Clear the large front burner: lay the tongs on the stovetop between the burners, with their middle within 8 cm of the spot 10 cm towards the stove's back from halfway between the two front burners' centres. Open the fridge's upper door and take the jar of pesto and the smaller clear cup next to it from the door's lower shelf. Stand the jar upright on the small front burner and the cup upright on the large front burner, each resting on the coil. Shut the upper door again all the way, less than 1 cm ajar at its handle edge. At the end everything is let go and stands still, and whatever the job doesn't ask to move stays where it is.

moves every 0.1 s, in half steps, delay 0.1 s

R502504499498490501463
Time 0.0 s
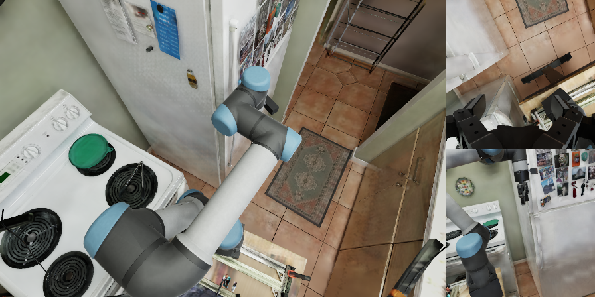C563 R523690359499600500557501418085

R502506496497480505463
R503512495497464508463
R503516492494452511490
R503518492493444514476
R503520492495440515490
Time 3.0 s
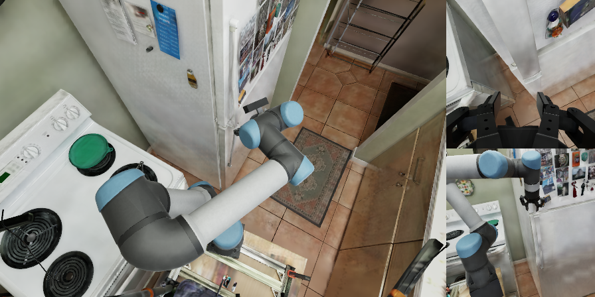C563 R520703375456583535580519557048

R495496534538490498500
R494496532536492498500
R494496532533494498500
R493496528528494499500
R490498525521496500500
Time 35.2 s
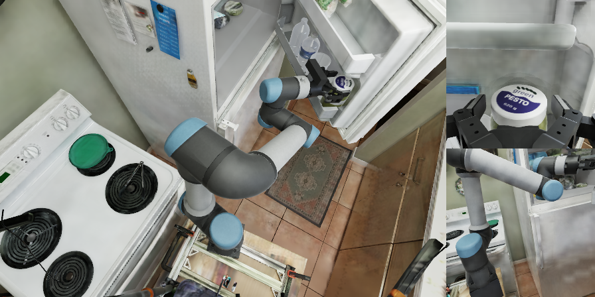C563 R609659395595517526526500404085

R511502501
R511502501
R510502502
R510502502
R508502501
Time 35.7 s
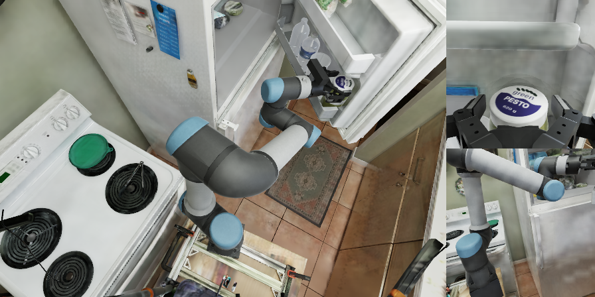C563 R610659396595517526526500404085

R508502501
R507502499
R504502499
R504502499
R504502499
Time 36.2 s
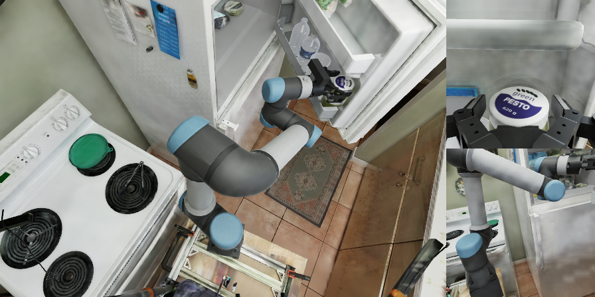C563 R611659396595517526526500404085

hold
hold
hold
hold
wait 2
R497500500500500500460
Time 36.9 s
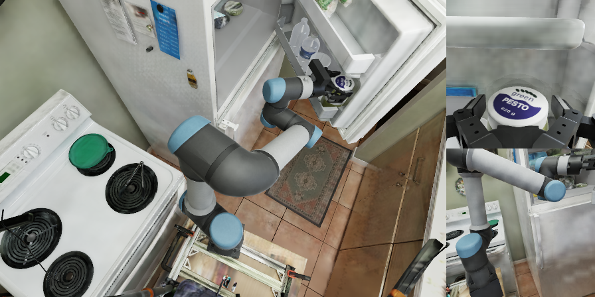C563 R612660396595517526526500404085

R497498500500500500460
R497498500500500500460
hold
R497498500500500500460
R497498500500500500460
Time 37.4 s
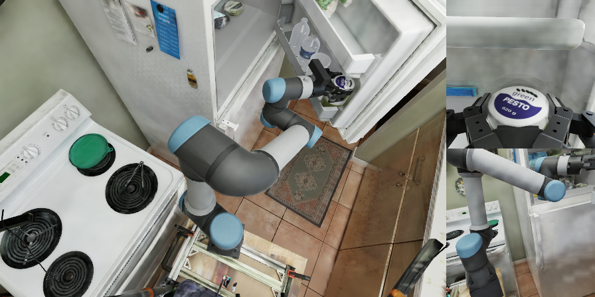C563 R612660396595517526526500404070

R498498501500500500460
R500498500500500500460
R496486501
R492476499
R489464499
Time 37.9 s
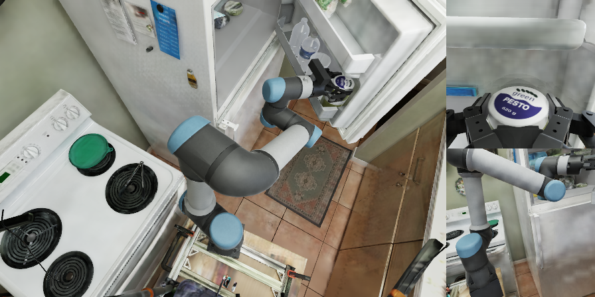C563 R611660396595517526526499404070

R490466498
R487460498505500493490
R486456496505500488490
R483452496507500483490
R485456495507500483490
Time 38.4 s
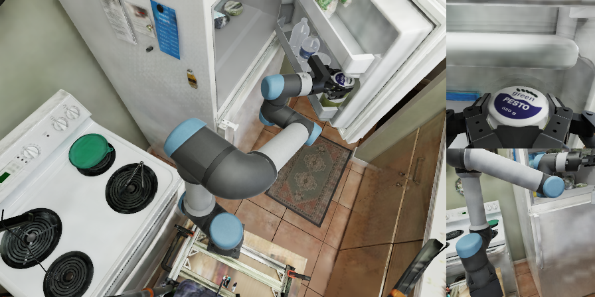C563 R610655396595516526526499404070

R481456493507500478490
R475460493509500474490
R478468493507500478490
R474476491509500474490
R470482490509500471490
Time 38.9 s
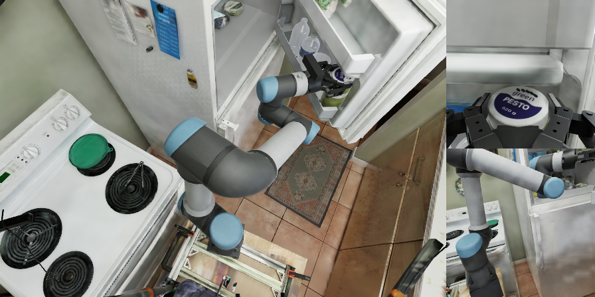C563 R607649395596504527527500404070

R464486489509500468490
R461488489509500465490
R460492487510500462490
R460496487510500462490
R458498486511502461490
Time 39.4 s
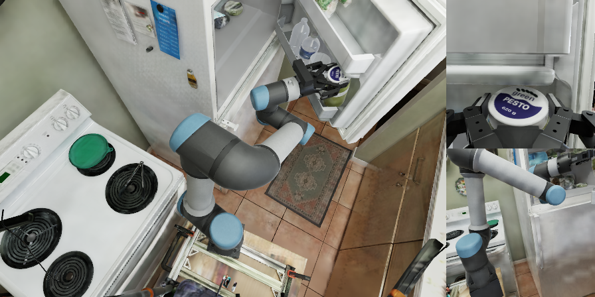C563 R601646394595487527527500404070

R458502486511502461490
R460504487511500461490
R460504487510500462490
R461496489508500469490
R461488489507500475490
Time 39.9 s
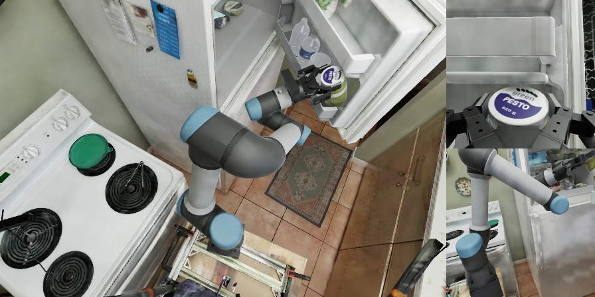C563 R595646392591467525527500404070

R462480490504500480490
R465476491504500486490
R466474492502500490490
R466472492502500493490
R465468491
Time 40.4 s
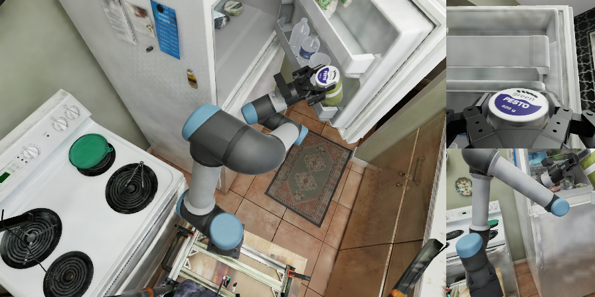C563 R590643390587458524526500404070

R464464489
R467466489
R465468488501500502490
R463472488498500504490
R461474486498500507490
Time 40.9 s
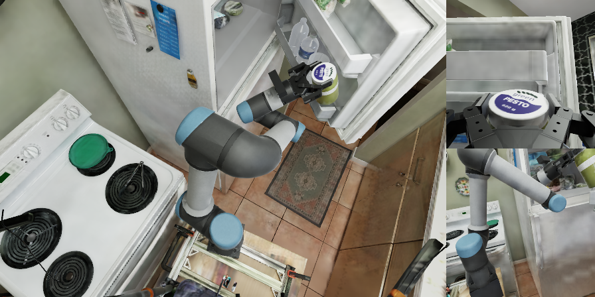C563 R585639389587457524526500404070

R461476486498500507490
R464478486498500507490
R465482488498500507490
R468486488498500510490
R470490490498500510490
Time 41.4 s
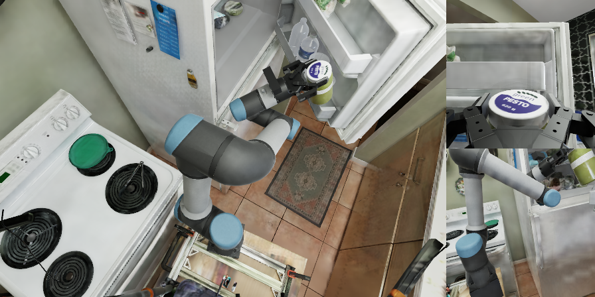C563 R579635388589460524527500404070

R472492490498500510490
R475494490498500510490
R478494493498500510490
R479494492498500507490
R481496493498500507490
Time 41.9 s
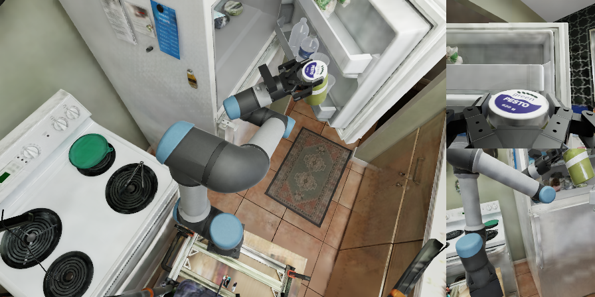C563 R576634387591466525526500404070

R486496493
R488498495
R489498494500500506490
R489498494
R489496494
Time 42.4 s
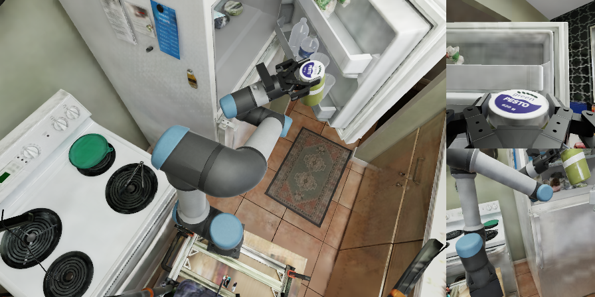C563 R573634386592469525526500404070

R489496494500500506490
R490496495
R490498495
R490498495
R490498495500500503490
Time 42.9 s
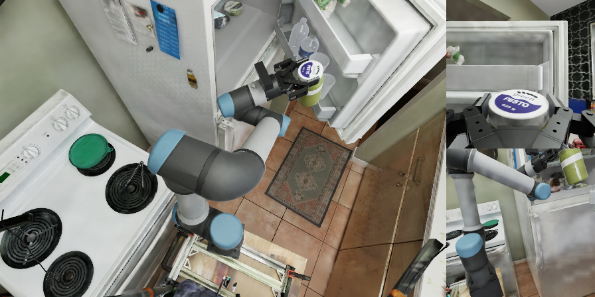C563 R572633386592471525526500404070

R490498495
R490498495
R492498497500500503490
R492498497
R492498497498500504490
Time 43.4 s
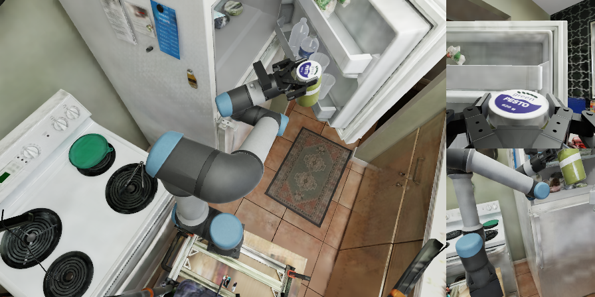C563 R571633385593472525526500404070

R493498495
R493498495
R496498495
R497498497
hold
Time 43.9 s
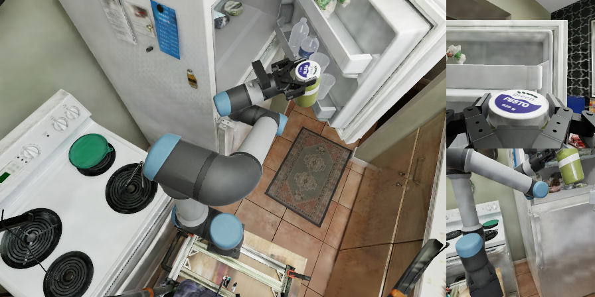C563 R570633385593474526526499404070

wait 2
R487502501501496502490
R453506507498488501490
R400512513496474501490
R339518516492458499490
R277528510487442501490
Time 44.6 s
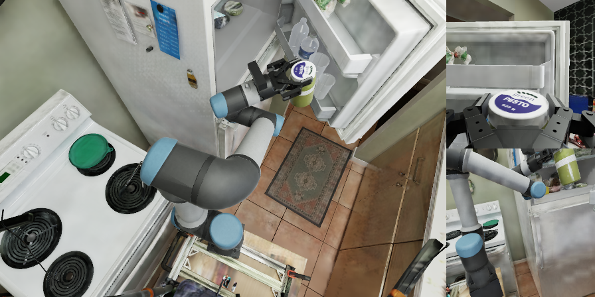C563 R564634386592475530531499405070

R225540493483426499490
R275536490486440499490
R251546465485430498490
R236558436483422496490
R290550442486438496490
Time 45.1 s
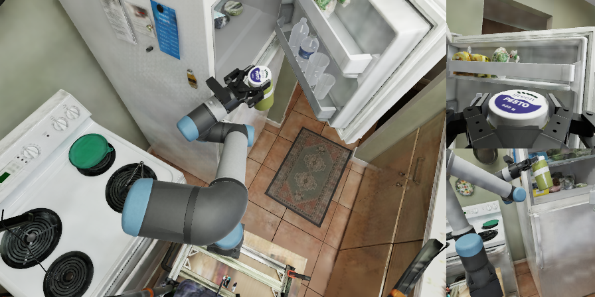C563 R529639385577478560560493420070

R270562414485428495490
R268574387483422493490
R316562403486436493490
R314574379485430492490
R326582363485428492490
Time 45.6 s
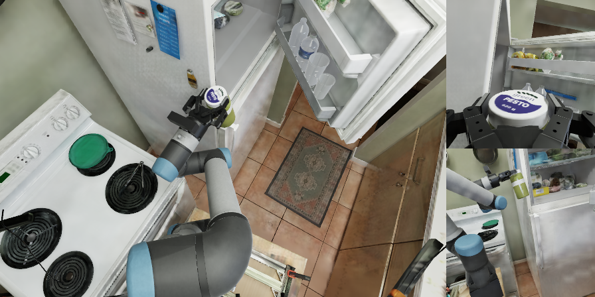C563 R495648372549482585584486448070

R334590347485426492490
R351592346486428491490
R381582362489436491490
R416564393492452494490
R448544429495468494490
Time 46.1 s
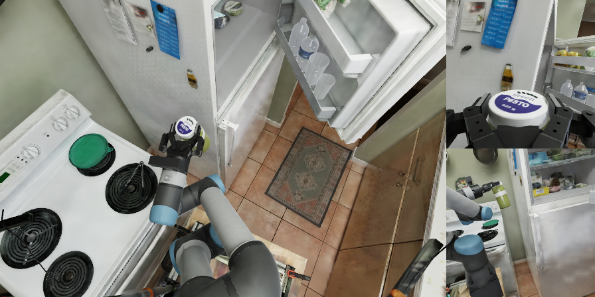C563 R472660351515487598596480483070

R472526458497482497490
R484514479497490497490
R492506491
R495504497
hold
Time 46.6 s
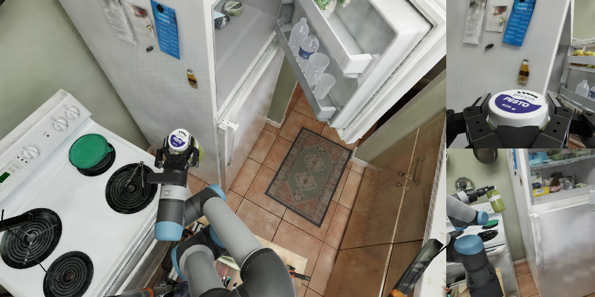C563 R467664344504489599597478494070

hold
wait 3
R494500502
R477502507497494497490
R448504514496484493490
R412506521494472490490
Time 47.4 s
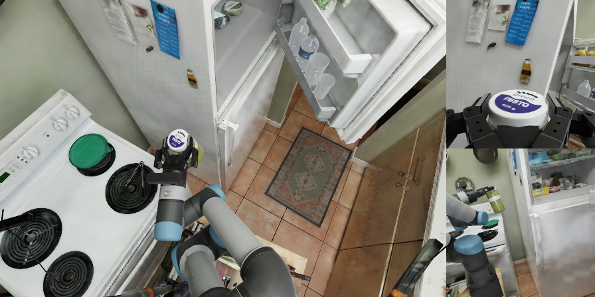C563 R465665344503490599597477495070

R372512524491458484490
R333520525490446480490
R295530518486434475490
R264542505483422472490
R237554486482412470490
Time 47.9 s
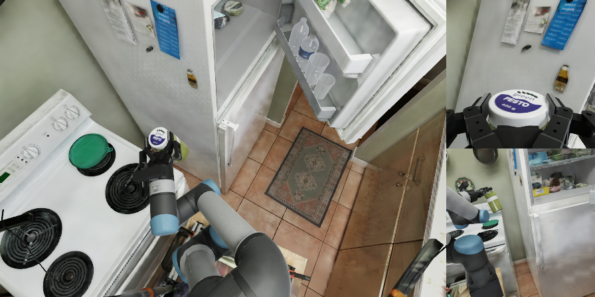C563 R445668347479496598593468518070

R292546481486430478490
R280556459485424476490
R269568434483418475490
R246584401482404473490
R296568413484422479490
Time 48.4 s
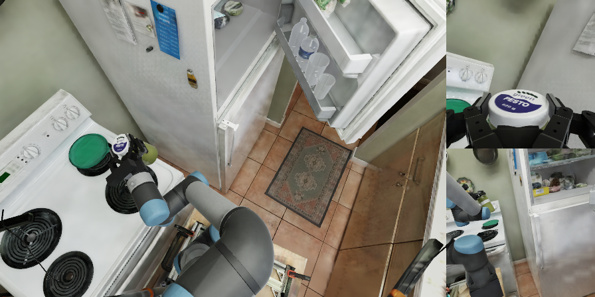C563 R410677343442510581572460557070

R291578386482414479490
R294586356480408480490
R339570380484426485490
R336580349481418485490
R340586321477410486490
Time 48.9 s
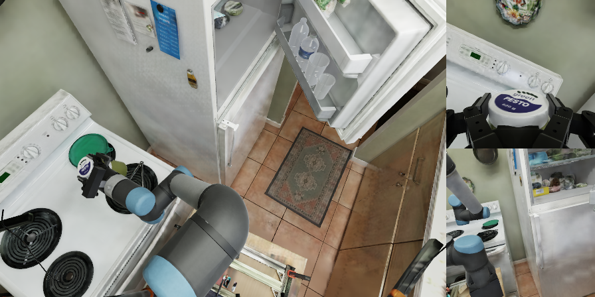C563 R378689326414524546534461585070

R341594286473400487490
R378574325478420490490
R393574309475416490490
R411570299472414493490
R424572280469410492490
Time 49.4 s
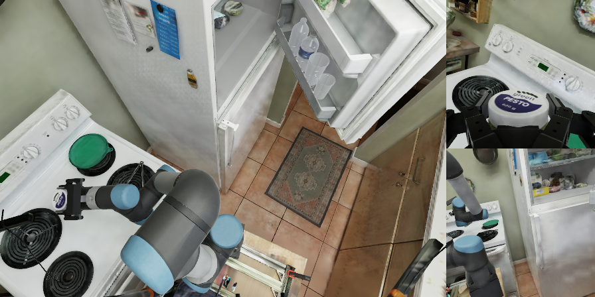C563 R357702298406534500490471595070

R440568271466406495490
R458562276465410496490
R475552290463416498490
R491542314466424498490
R502532339467434499490
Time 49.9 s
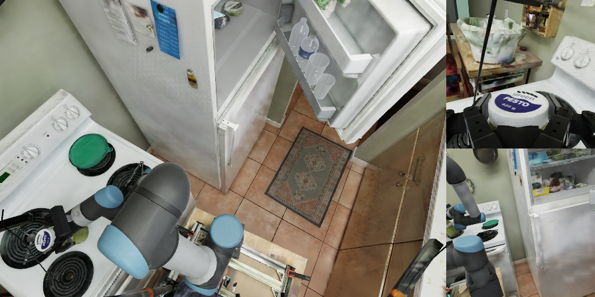C563 R349713265418532452446488584070

R507524366473444500490
R510518396476456500490
R508512427483468499490
R506506455489480499490
R502502475494488500490
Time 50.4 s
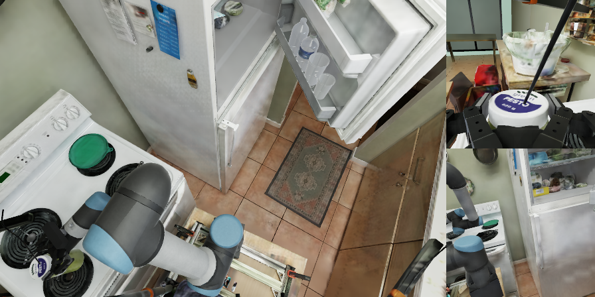C563 R350717246435524428425499566070

R501500489497494500490
R499498496
hold
hold
hold
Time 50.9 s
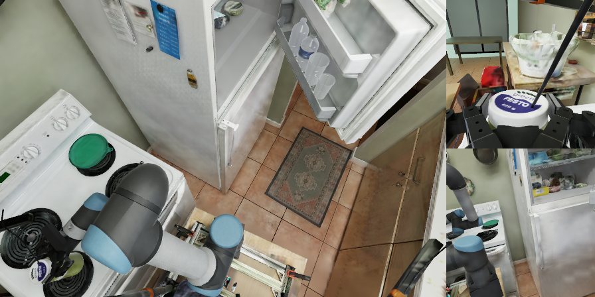C563 R350717243438523425423500564070

hold
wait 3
R493506492497500503490
R487510485494500505490
R483514478492500507490
R480516475492500507490
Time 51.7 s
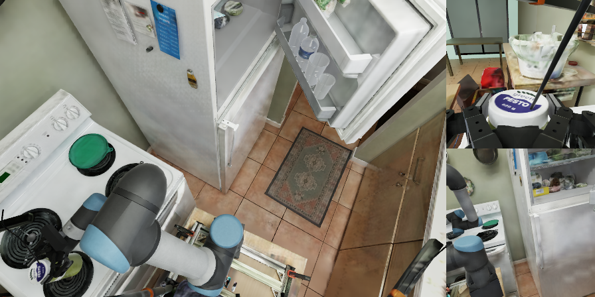C563 R349717243438522424423500563070

R480516475492500507490
R486512481494500505490
R488514484494500505490
R490516485495502504490
R491518487
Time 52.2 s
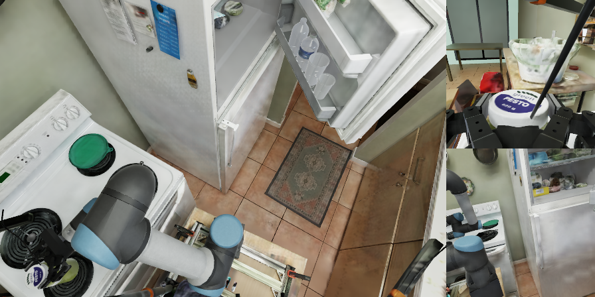C563 R346719240438517424423500563070

R491518489497502503490
R492518491
R492516491497500503490
R493516492
R493514492
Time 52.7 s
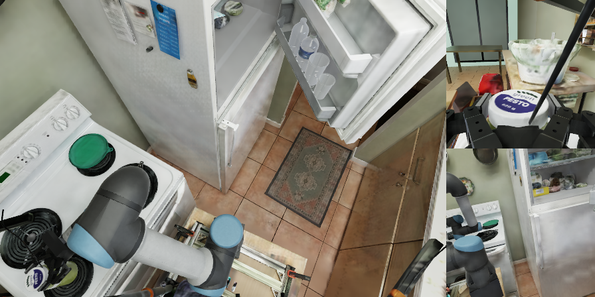C563 R345722238437515424423500564070

R495514494497500503490
R495512494
R496510495
R496508495
R497508497
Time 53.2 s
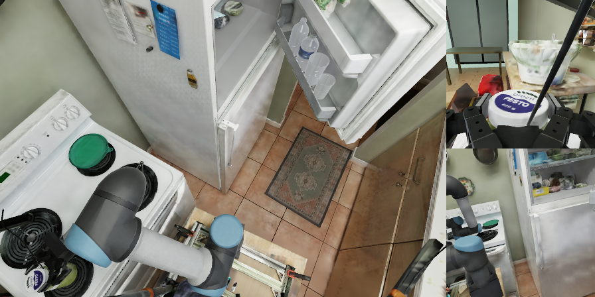C563 R344724237437513423423500563070

R499508498
R499510498
R500510500
R500510500
R500510500
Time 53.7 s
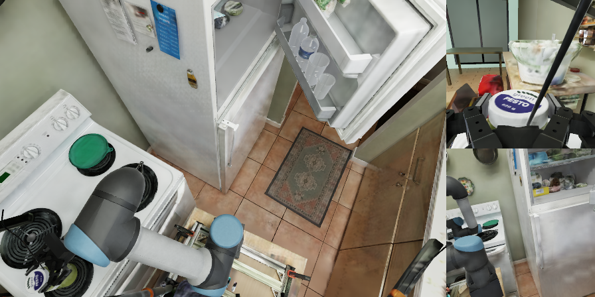C563 R344725236437513423423499563070

R498510501
R498510501
R498510501
R500508500
R500506500
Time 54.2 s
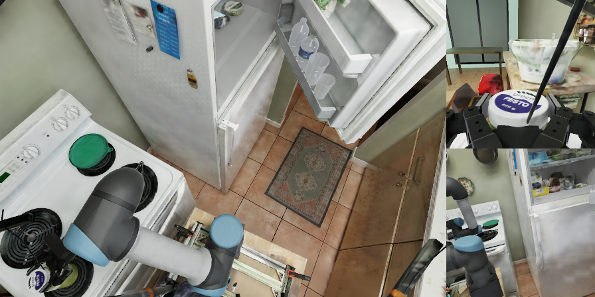C563 R344726236437513423423500563070

R500504500
hold
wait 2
R500502500499500498515
R500502500499500498515
R500502500499500498515
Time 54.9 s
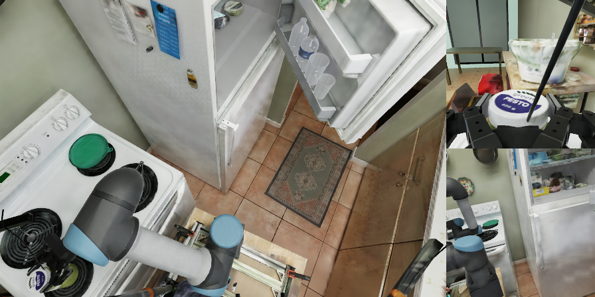C563 R344726236437513423423500564070

R500502500500500500515
R501502502500500500513
hold
R508498509
R514494519
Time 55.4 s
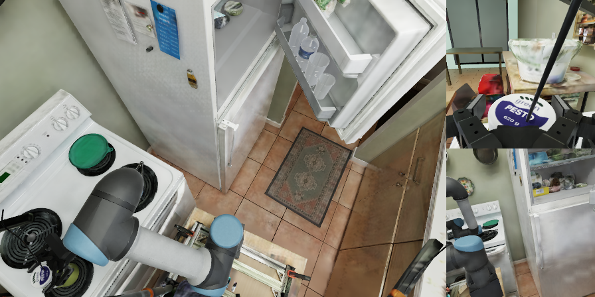C563 R344727236437512423423500564085

R522492528
R524490530
R525484531
R528480532
R528476532
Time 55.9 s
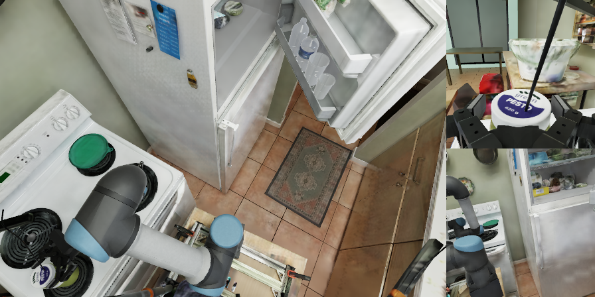C563 R347726240437513423423500563085

R528476532
R525476529
R524476527
R521478524
R517482520
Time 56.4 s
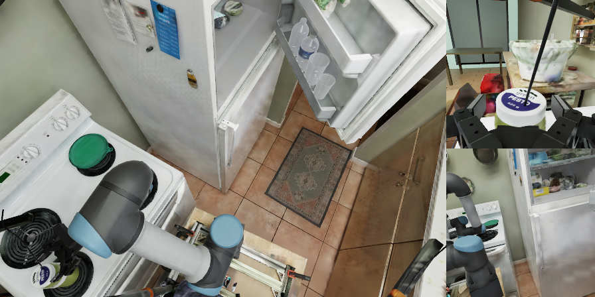C563 R350724244437513423423500563085

R515474517
R512466514
R511458512
R511452512
R511448512
